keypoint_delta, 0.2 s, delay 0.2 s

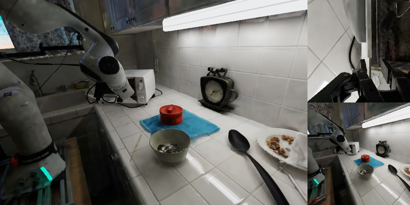R -192 269 807, -9 59 81, 14 -79 59, 29. Camera 395, -3 38 92, 100 8 0

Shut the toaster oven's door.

R512441555496531457502539478
